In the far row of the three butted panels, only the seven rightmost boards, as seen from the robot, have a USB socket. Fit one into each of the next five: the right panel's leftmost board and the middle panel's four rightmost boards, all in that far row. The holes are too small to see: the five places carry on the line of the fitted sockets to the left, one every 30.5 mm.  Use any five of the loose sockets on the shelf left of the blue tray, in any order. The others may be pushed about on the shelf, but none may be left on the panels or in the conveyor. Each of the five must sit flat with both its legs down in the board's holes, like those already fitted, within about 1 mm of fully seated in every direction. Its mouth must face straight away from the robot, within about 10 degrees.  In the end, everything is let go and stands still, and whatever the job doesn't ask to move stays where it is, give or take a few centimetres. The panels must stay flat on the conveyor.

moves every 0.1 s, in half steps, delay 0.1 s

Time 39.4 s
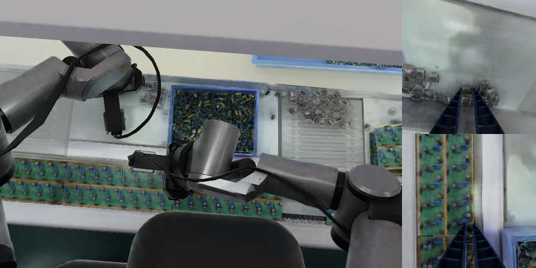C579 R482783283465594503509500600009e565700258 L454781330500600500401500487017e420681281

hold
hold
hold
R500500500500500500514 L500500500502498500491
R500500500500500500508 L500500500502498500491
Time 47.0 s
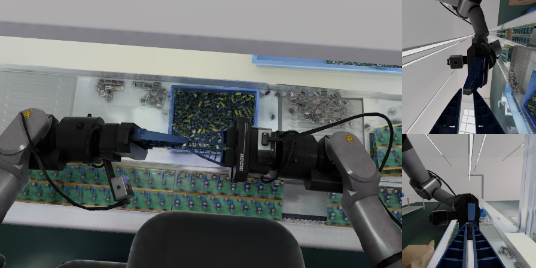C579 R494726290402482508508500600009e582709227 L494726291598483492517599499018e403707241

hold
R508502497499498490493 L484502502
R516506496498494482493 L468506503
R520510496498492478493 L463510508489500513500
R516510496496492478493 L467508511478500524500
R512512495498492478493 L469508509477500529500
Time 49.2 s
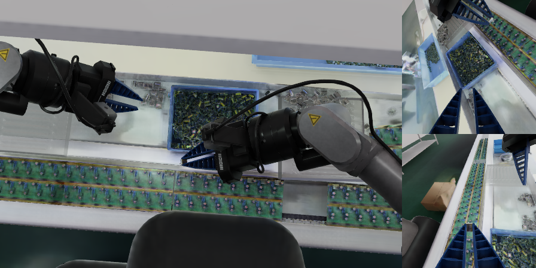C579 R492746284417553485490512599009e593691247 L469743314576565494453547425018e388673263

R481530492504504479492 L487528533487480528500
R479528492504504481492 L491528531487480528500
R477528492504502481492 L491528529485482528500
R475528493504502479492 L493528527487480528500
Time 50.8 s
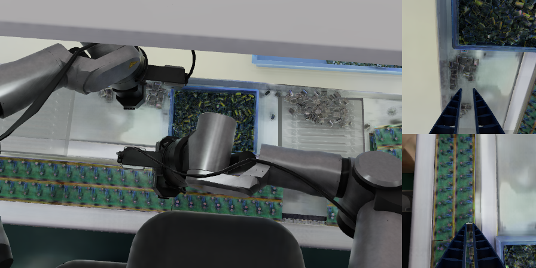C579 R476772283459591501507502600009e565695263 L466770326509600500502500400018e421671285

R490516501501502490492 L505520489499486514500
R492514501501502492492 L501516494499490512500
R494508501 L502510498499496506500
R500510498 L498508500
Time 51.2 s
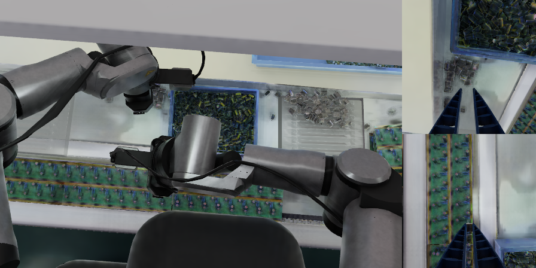C579 R475775284465594503508500600009e560695264 L467773324501600500510500401018e426673286

R502512500 L496510500
R500514498 L498512500
R500514496 L498514498
R500514496 L498514500
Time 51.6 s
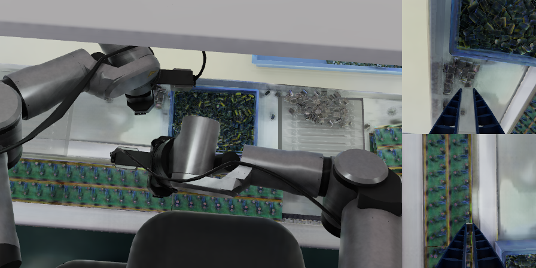C579 R475777284465594503509499600009e559696264 L468775325501600500511500401018e427674286

R500508496 L496508500
R500504496 L496504500
R500502496 L498502500
R500502496
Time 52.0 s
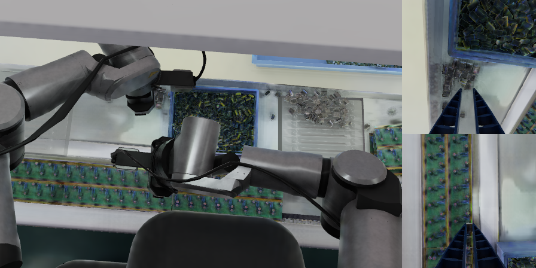C579 R475778284466594503509500600009e559696263 L467776325501600500511500401018e428675286

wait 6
R498502500
R498506500
R498508500
R500510500
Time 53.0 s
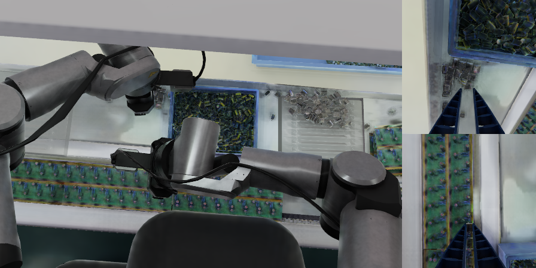C579 R475779283465594503509500600009e559697263 L467777325501600500511500401018e428675286

R500510500
R500510500
R500508500
R500506500
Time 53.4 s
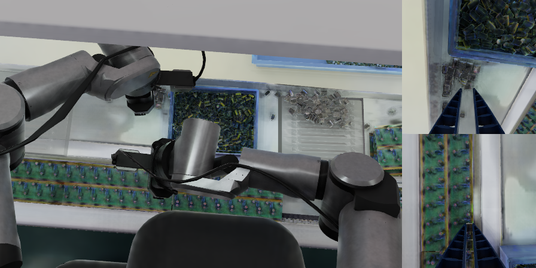C579 R475780284465594503509500600009e559697263 L467777325501600500511500401018e428675286

R500506500
R498506500
R500504498
R500504498
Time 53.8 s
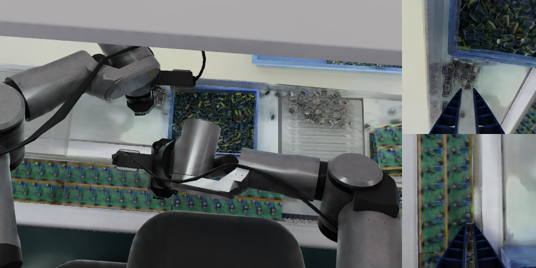C579 R475782284465594503509500600009e558698262 L467777325501600500511500401018e428675286

R500504500
R500506502
hold
R500500500
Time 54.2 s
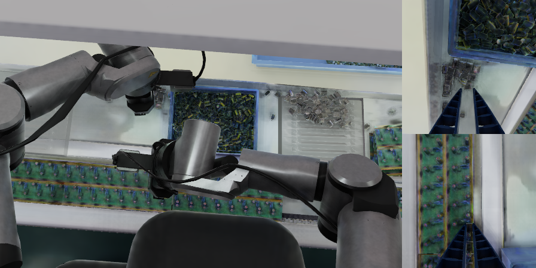C579 R475782284465594503509500600009e558698262 L467777325501600500511500401018e428675286

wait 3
L498504498
L496508498500498500500
L496508498
L498508500
L500510500
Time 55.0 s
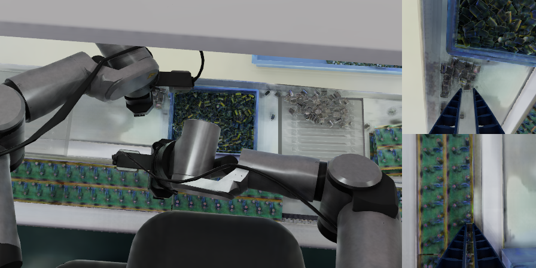C579 R475782284465594503508500600009e558698262 L467778324500600500511500401018e428676286

L500510500
L500510500
L500510500
L500508500
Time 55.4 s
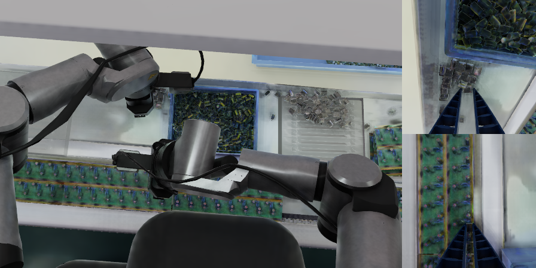C579 R475782284465594503508500600009e558698262 L467780324500600500512500401018e428677285

L500506500
hold
hold
hold
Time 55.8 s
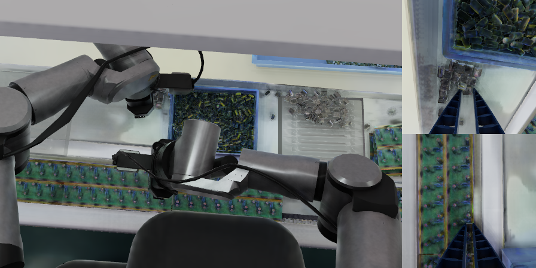C579 R475782284465594503508500600009e558698262 L466781324500600500512500401018e429678285

hold
R498500500500500500514 L500500502500500500491
R498500500500500500508 L500500500500498500491
L502498500500498500495
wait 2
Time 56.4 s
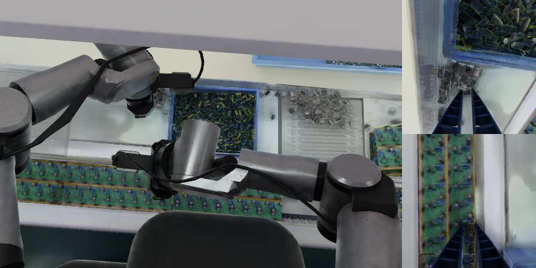C579 R475782283465594503508500600016e558698262 L467781324500600500512500401012e429677285

hold
R500486502 L500486500500500500505
R500472502 L500472500
R506462499499498510500 L495462511503512488500
R512462495496496521500 L494458519503524476500
R521464494494496523507 L488458517501524474500
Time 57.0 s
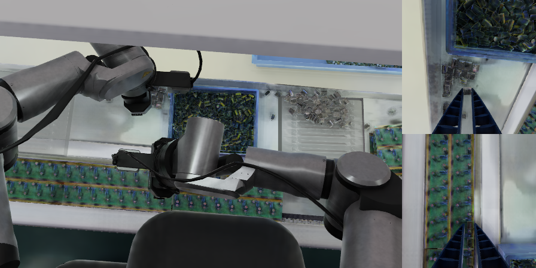C579 R475777283461592502506500600016e562696263 L466775325506600500504500400012e424674285

R521464492494496523507 L495460509501524474500
R524464496494498523500 L496460504503524472500
R524464496494498521500 L496462500503524472500
R526462497494496521500 L498462496505524471500
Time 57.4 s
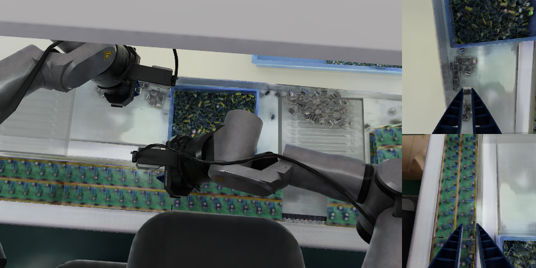C579 R479769282446584497502505600022e575694259 L465767327526597499484503401012e412671282

R524462500494496523500 L501462492507524471500
R526464503496498523500 L501462488509522473500
R526462501494498523500 L503462486509522473500
R526462501494496521500 L504464481509522471500
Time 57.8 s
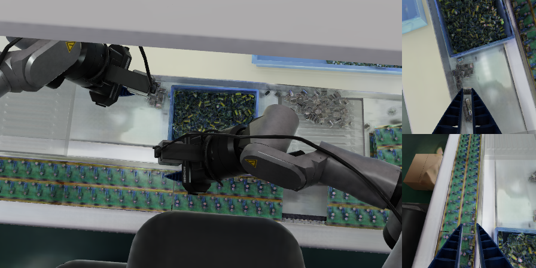C579 R484761282433574492497508600022e585691255 L466759325545589497467513407012e402671276

R527464505494498521500 L506466477511522471500e462518464
R527464505494498523500e523510465 L505466475513520472500
R529466505494498521500e519512466 L509466473513518470500
R527466505492498521500 L509468473515518470500
